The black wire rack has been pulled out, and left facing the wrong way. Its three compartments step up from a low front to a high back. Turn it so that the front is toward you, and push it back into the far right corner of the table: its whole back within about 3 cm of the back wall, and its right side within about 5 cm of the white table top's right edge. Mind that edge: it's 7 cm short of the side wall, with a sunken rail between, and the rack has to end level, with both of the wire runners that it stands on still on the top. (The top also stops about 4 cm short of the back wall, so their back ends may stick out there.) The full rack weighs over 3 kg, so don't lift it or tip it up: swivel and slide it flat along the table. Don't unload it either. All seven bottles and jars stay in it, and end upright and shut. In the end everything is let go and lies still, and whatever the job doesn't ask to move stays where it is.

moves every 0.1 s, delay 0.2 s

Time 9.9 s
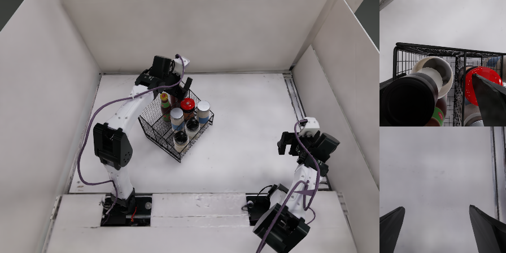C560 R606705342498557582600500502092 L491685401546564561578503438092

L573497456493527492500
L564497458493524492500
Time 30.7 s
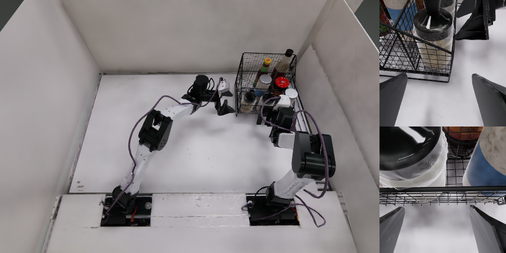C560 R600723391507542590600500492091 L554708397599512502502498400092

R510452556527497496500
R510452555526495496500
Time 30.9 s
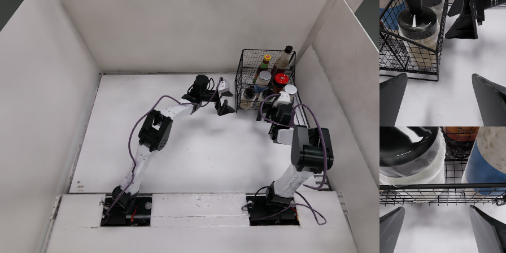C560 R601723397508538592600500492091 L554708397599512502502498400092

R510453553525493496500
R509454549524492496500
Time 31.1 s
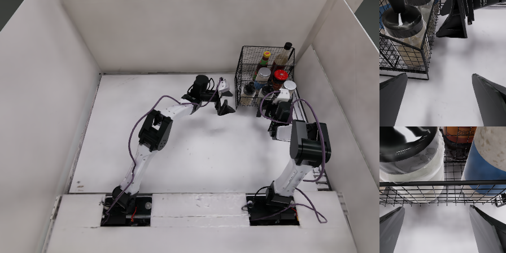C560 R602723403506534594600501493091 L554708397599512502502498400092

R508455545523492496500
R505456538522493495500
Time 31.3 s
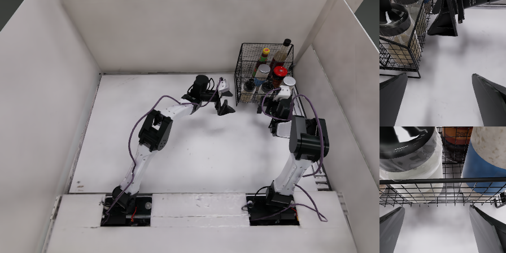C560 R603722408504531595600501496091 L554708397599512502502498400092

R502458532520493495500
R500459526518494495500
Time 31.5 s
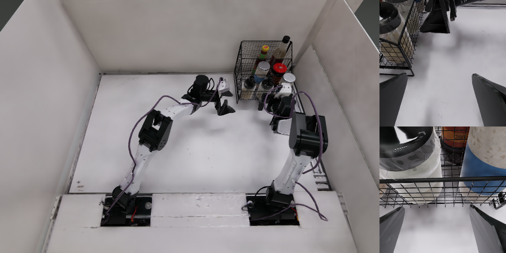C560 R605722413501527596600502498091 L554708397599512502502498400092

R499460523517495496500
R501460508516496496500
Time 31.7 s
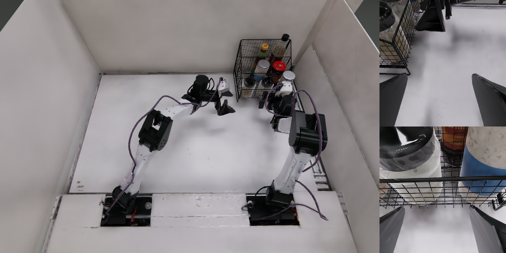C560 R605721415500525597600502500091 L554708397599512502502498400092

R503461495516497496500
R503451478513498496500
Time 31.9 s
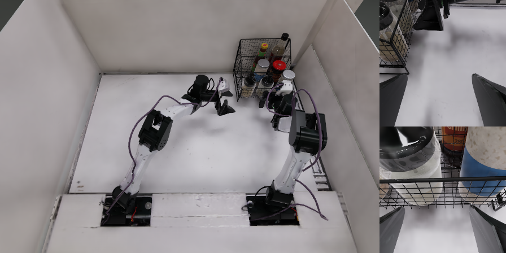C560 R606721416499525597600502501091 L554708397599512502502498400092

R504442463509499497500
R502435454503501498500
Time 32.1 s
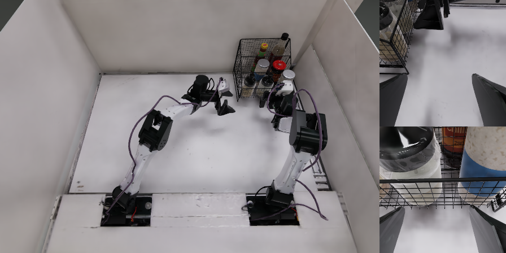C560 R606719414498521598600501502091 L554708397599512502502498400092

R500434453499501499500
R498462466496501500500
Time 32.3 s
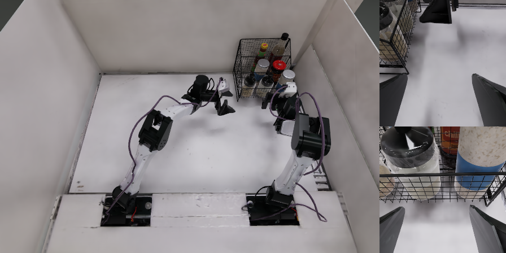C560 R607709408499517598600500501091 L554708397599512502502498400092

R497496477492500501500
R498523487490500502500
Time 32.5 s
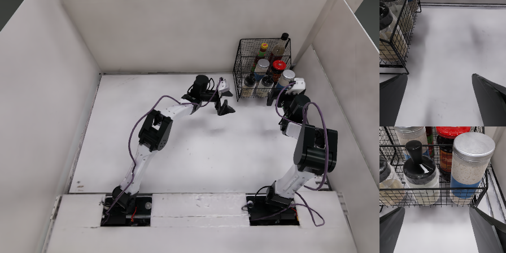C560 R607693403500512599600498500091 L554708397599512502502498400092

R499532491489500502500
R500524493492500501500
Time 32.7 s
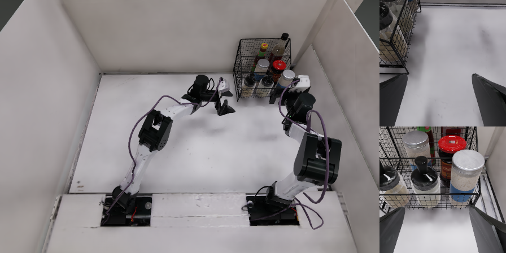C560 R607693401500514599600499501091 L554708397599512502502498400092

R500518494495500501500
R500514495496500500500
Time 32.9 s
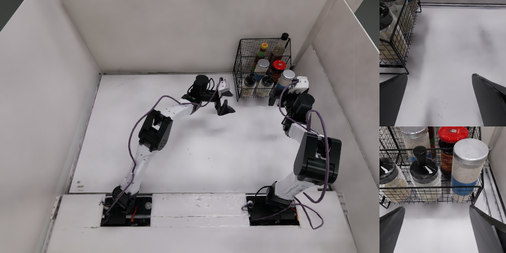C560 R607695401500518598600500501091 L554708397599512502502498400092

R500509497
hold
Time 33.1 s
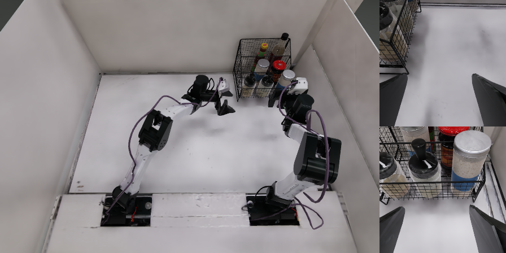C560 R607698400499521598600501500091 L554708397599512502502498400092

R500498501
R500497501
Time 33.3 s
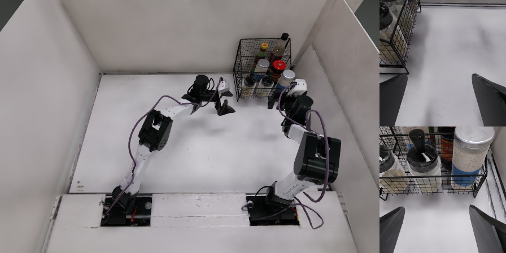C560 R607700399499522598600500501091 L554708397599512502502498400092

R500497501
R500497501
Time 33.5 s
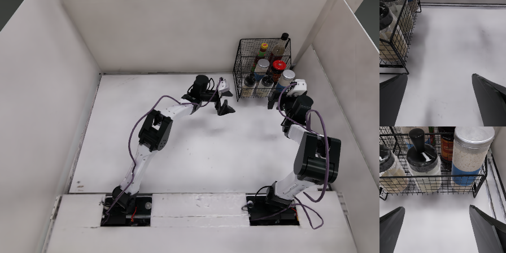C560 R607700399499522598600500501091 L554708397599512502502498400092

R500497501
R500497501
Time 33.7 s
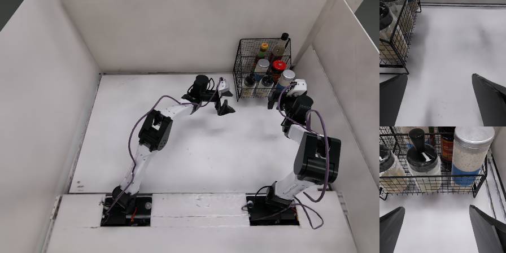C560 R607700399499522598600500501091 L554708397599512502502498400092

R500497501
R500497501
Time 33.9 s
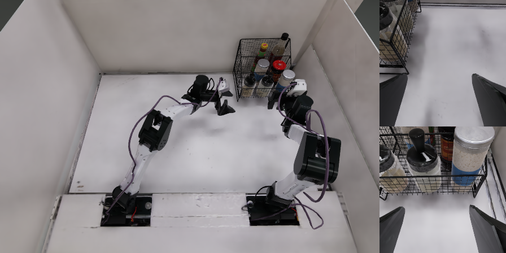C560 R607700399499522598600500501091 L554708397599512502502498400092

R500497501
R500497501
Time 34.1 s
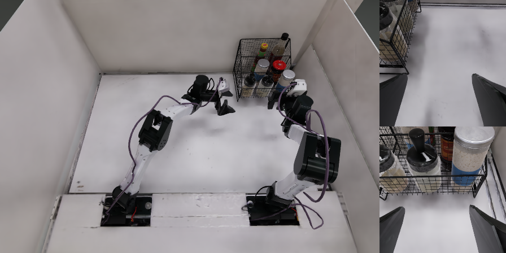C560 R607700399499522598600500501091 L554708397599512502502498400092

R500497501
R500497501
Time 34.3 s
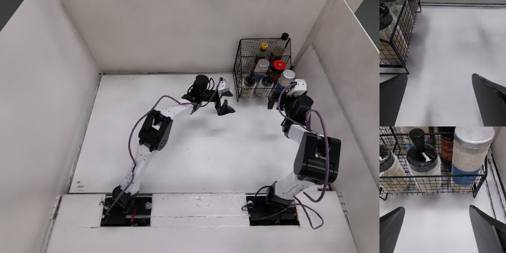C560 R607700399499522598600500501091 L554708397599512502502498400092

R500497501
R500497501
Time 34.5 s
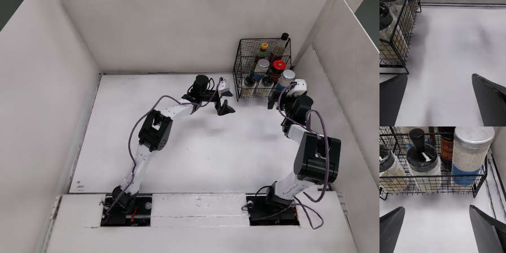C560 R607700399499522598600500501091 L554708397599512502502498400092

R500498501
R500498501
R500498501
R500498501
R500498501
done
